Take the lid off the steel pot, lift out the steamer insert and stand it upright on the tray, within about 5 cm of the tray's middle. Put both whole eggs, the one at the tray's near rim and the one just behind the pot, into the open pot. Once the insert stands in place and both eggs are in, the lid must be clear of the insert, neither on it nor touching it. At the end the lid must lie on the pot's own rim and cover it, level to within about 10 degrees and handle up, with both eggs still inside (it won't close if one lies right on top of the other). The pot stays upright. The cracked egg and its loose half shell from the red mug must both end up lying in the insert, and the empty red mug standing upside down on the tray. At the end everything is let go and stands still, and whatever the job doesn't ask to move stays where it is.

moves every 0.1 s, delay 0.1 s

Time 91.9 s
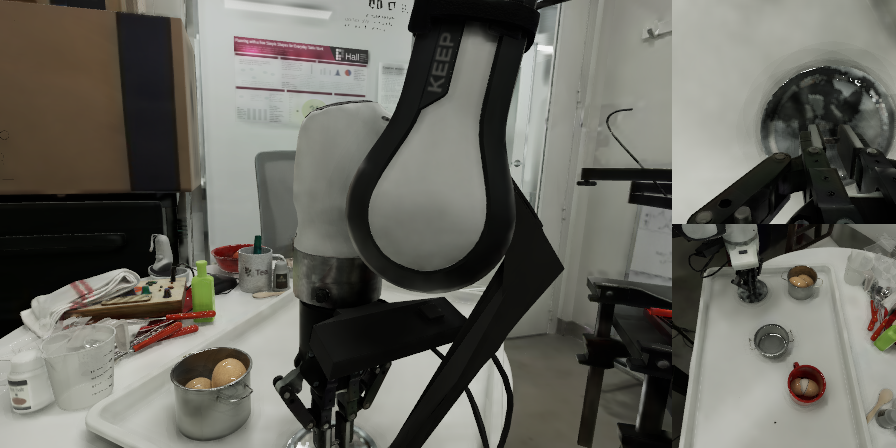C511 R499575338499600500412499453018e558414324

R497453503500512498490
R493457504500520498490
R486466507499525498490
R480475509500527498490
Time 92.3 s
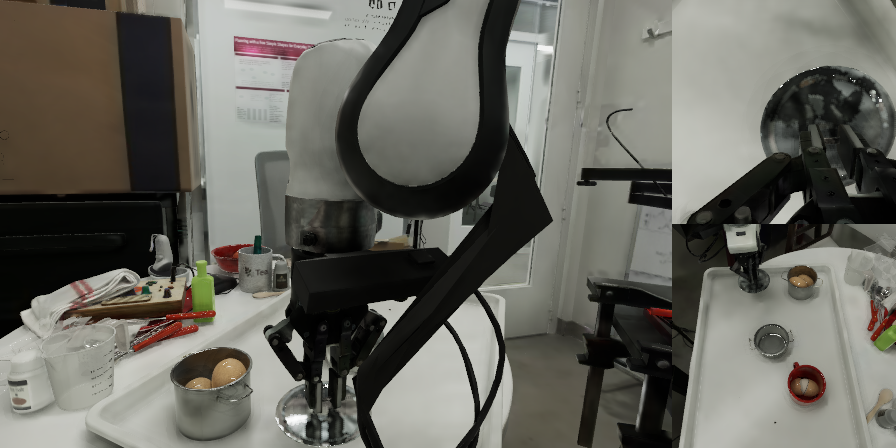C511 R496562339499600500406499466018e563407321

R474484512500528498490
R469489513500529498490
R465493513500529498490
R463496515500529498490
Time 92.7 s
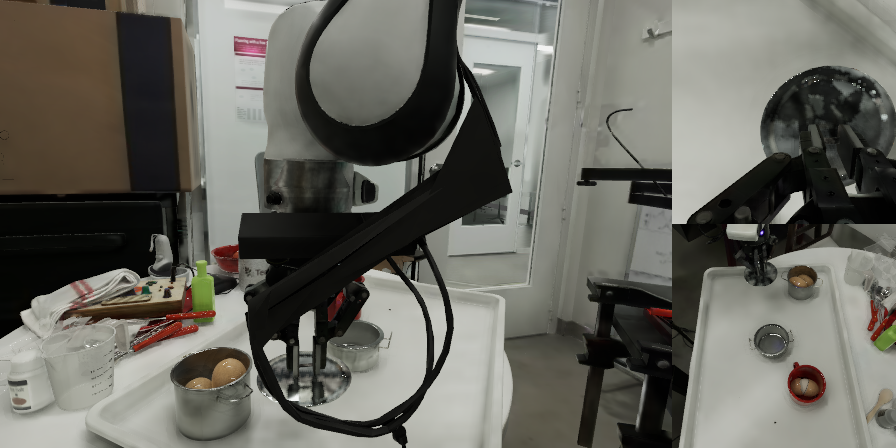C511 R490556342499600500401499489018e564405320

R461501516500529498490
R460505516501528498490
R459507517501528498490
R458509516501528498490
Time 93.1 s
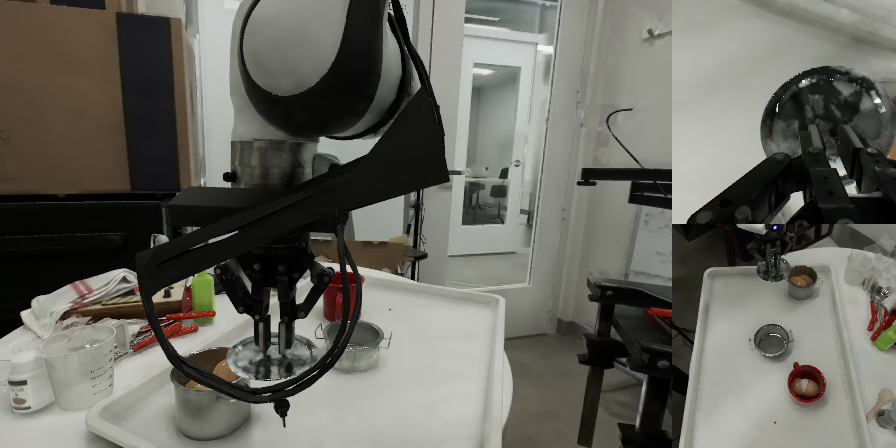C511 R481552346499600499402499517018e562407319

R458511516501528498490
R458512517501529498490
R460515517501527497490
R463516515501525497490
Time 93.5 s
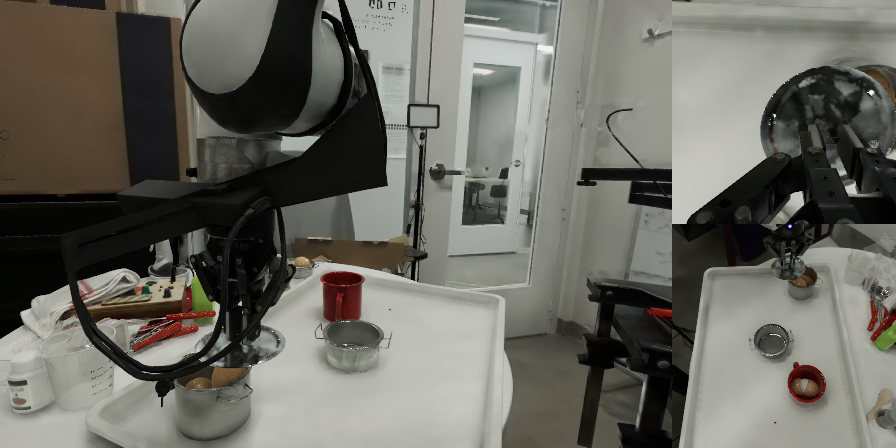C511 R470552351498600499412499547018e558414318

R469517512501519498490
R477521509501514498490
R484523507501510498490
R489523506501508498490
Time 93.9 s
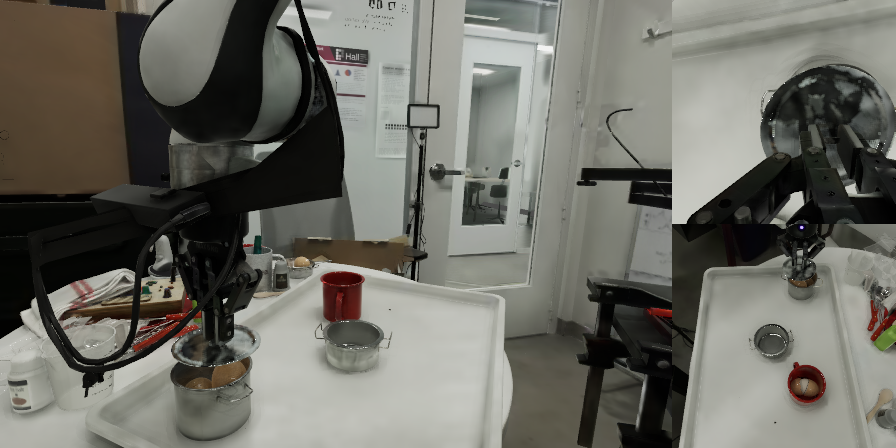C511 R464554353498600499419499559018e555420318

R492519505501506498490
R493518505500504498490
R494517504500503498490
R494518504500503498490
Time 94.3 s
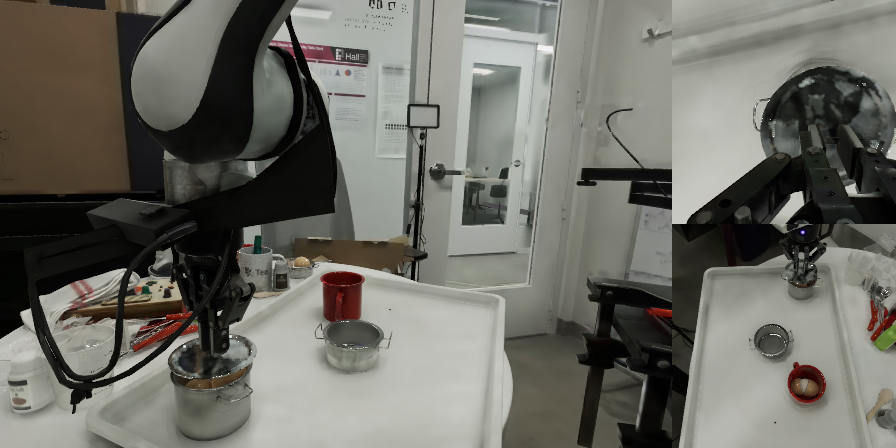C511 R463558353499600500421499562018e553423318

R495519504500503498490
R495518504
R495515504
R495513503
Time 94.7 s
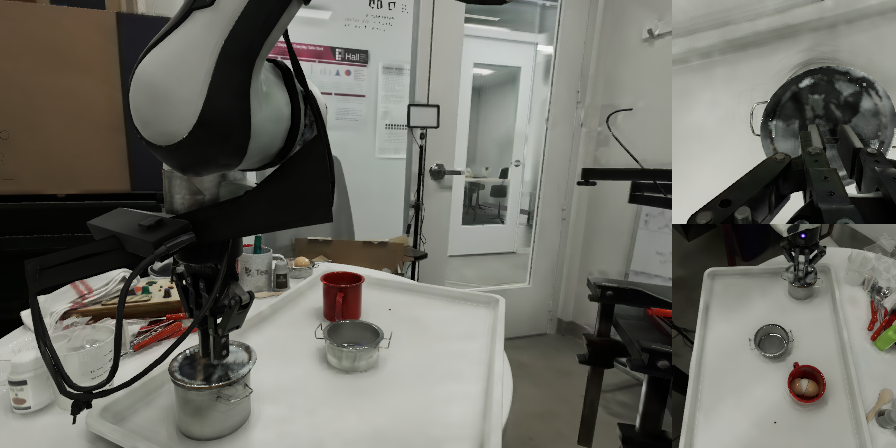C511 R463560353499600500422499562018e552425318

R495511503
R495510503
R495509503
R496510503
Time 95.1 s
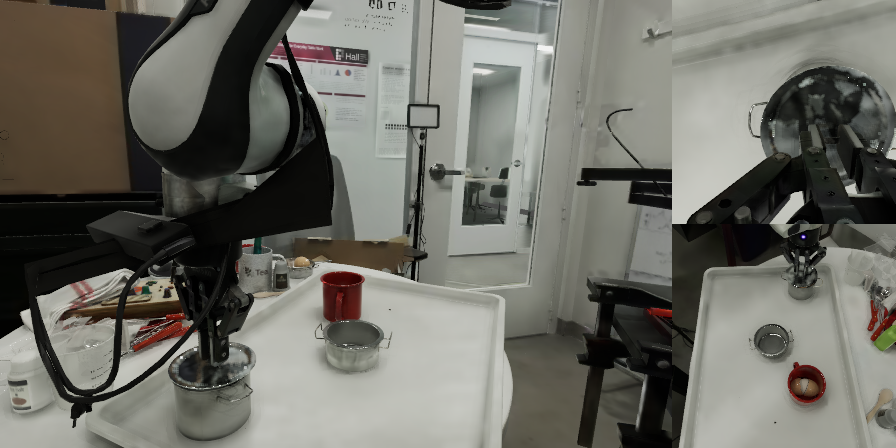C511 R462561354499600500422499563018e552426318

R497509502
R498507501
R498504499
R500504499
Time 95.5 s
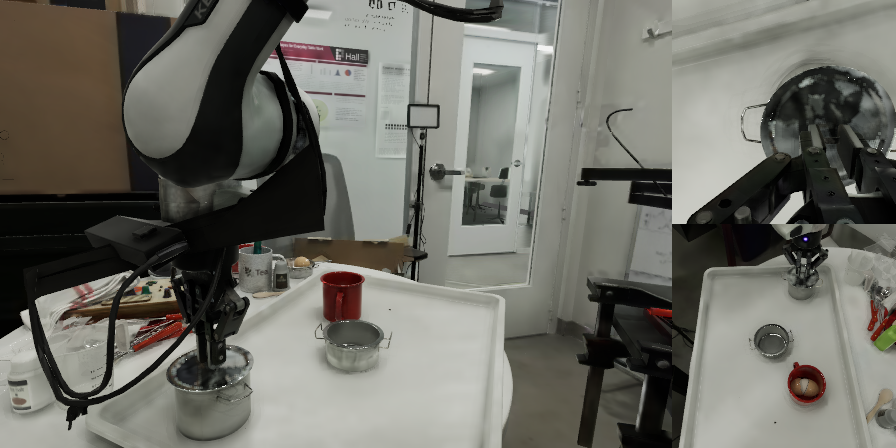C511 R461562355500600500423500564018e551428318

R501504499
R502504499
R502504499
R502504499
R502503499500499500522
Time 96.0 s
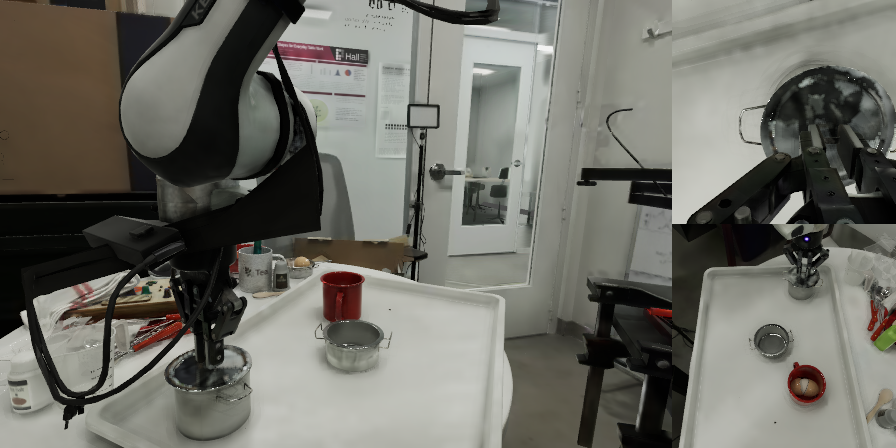C511 R461562355500600500423500564018e551429319

R502503499500499500522
R502503499500499500521
R501500500500500500513
R500489501
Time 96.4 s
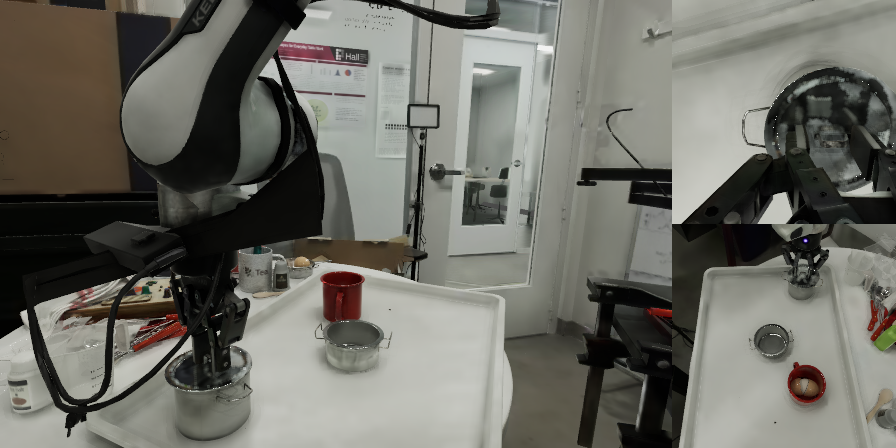C511 R462563354501600500423501564038e550429319

R499480501
R504467506503497500500
R509455512507495500500
R521457523511491498500
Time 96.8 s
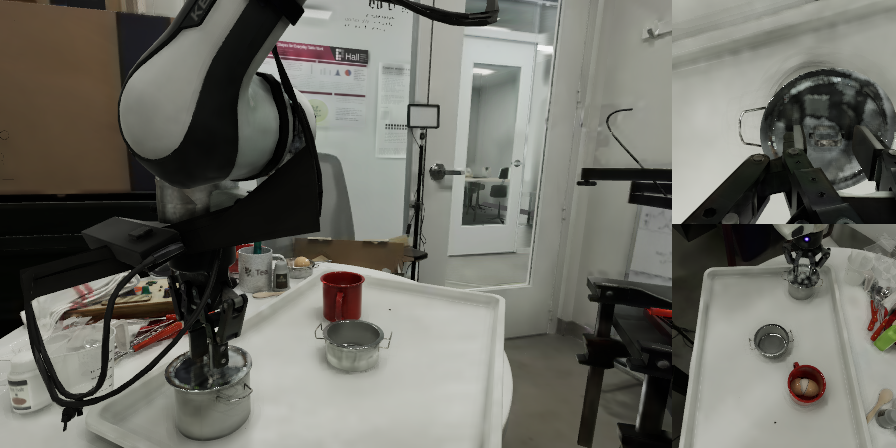C511 R461561355500600501423500564040e551428318

R534464529514488496500
R537474526513489496500
R539482529514488496500
R539486532516487496500
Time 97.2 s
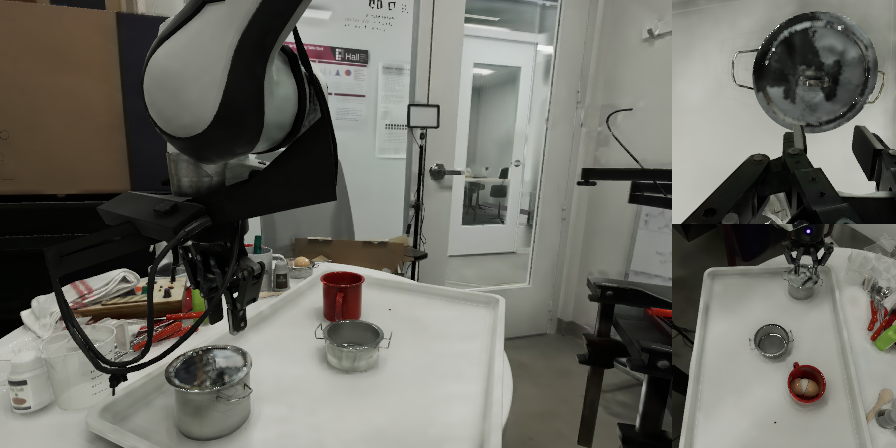C511 R467554364503599513417495556040e553423315

R535487529514488497500
R536488530515487496500
R536488532515486495500
R532488529513488496500
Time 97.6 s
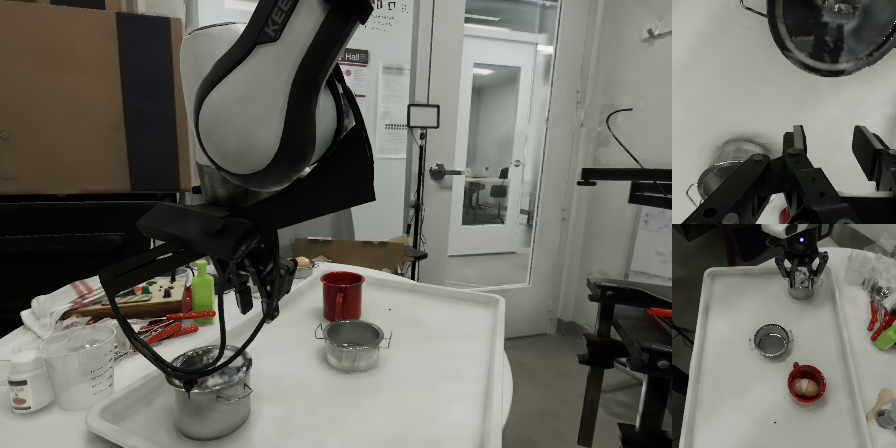C511 R474554373505596526412492547040e555422312

R532490530514488495500
R533492533515487494500
R529492530514488495500
R529495532515487494500
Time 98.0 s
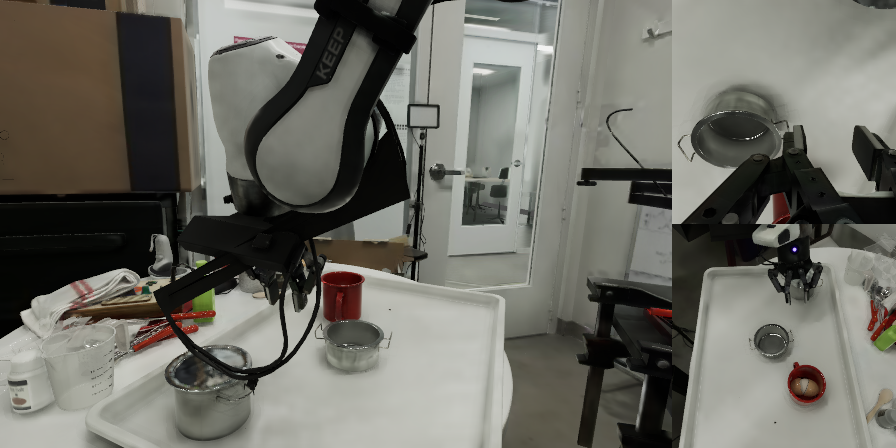C511 R484554383508591540407492537040e555422308

R529496534516486493500
R525495531514487494500
R523495529513488494500
R520495526512489494500
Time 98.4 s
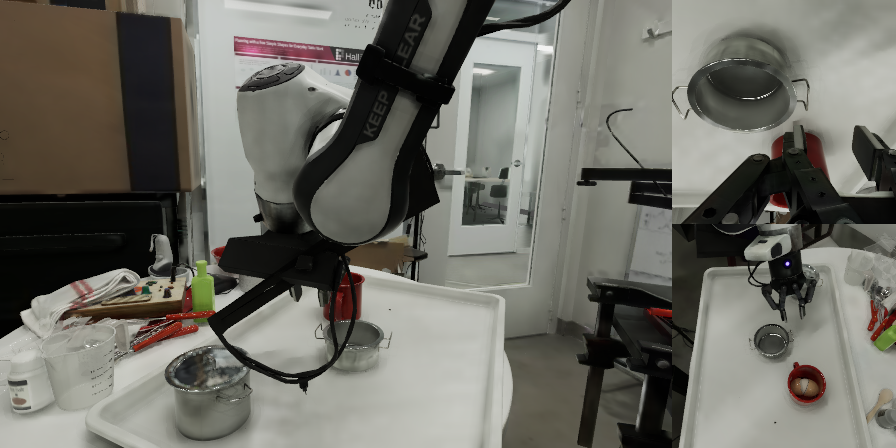C511 R492557392509585551404494527040e554426304

R518494524511490494500
R515493520510491495500
R511492516509492496500
R508491513508492496500
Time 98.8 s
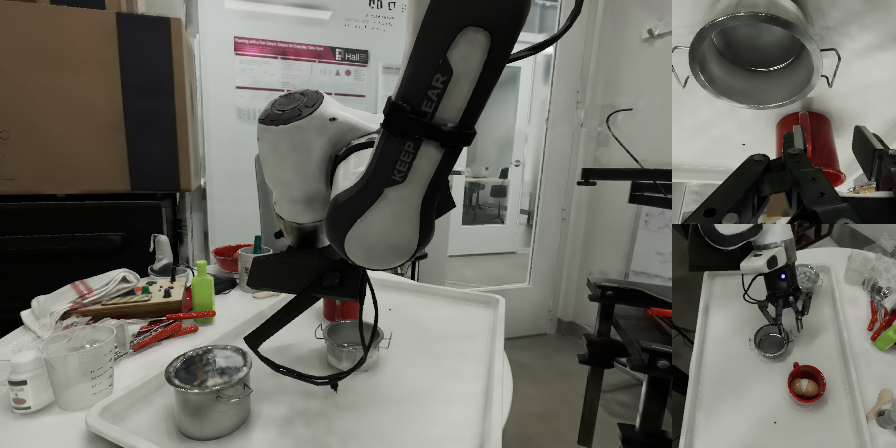C511 R497558399510580559402497521040e553431301

R506491511506493497500
R505491509506494497500
R505491509505494498500
R504490509505494498500
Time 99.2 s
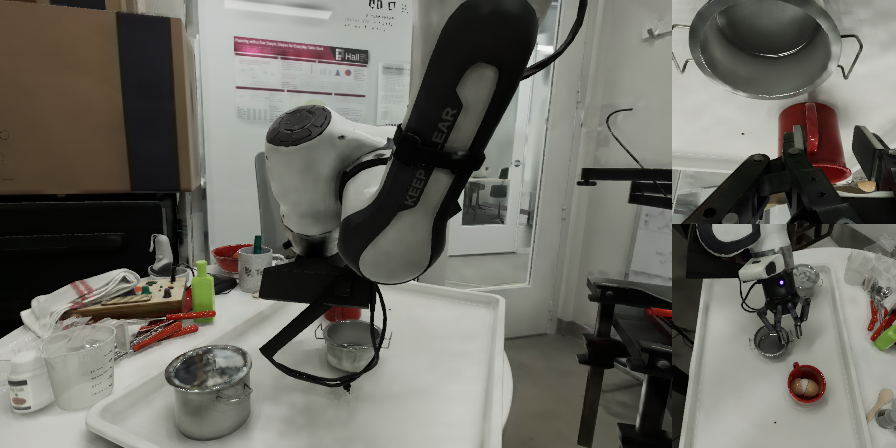C511 R499560402511577563402499518040e553435299

R504490508505494498500
R503489505504495498500
R501488502503495498500
R500487500502496499500
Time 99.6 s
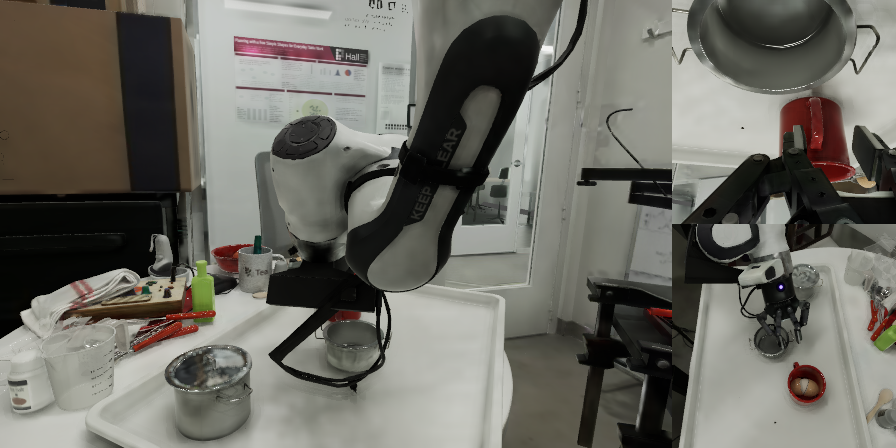C511 R500560404511576565401500517040e552437299

R499487499502496499500
R499487500502496500500
R499487500502496500500
R501489499501497500500
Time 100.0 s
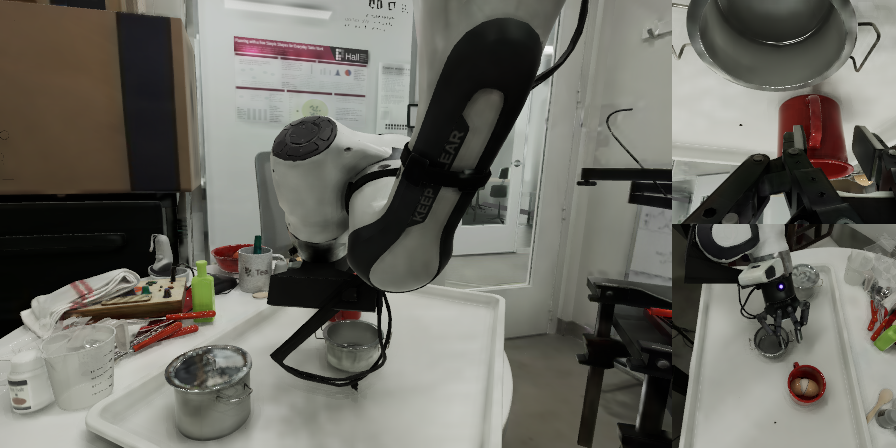C511 R499559404510574566401500515040e553437298

R502493498
R502496497
R501498497
R500498498
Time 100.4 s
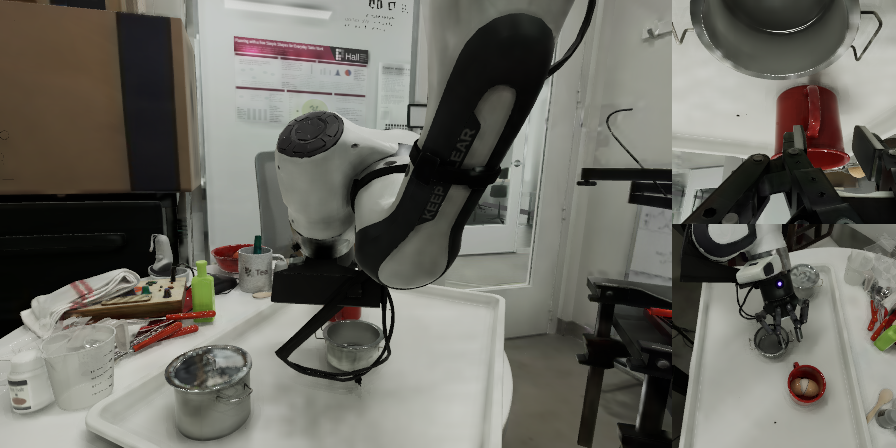C511 R500558404509573567401500513040e553436296

R500498498
hold
hold
hold
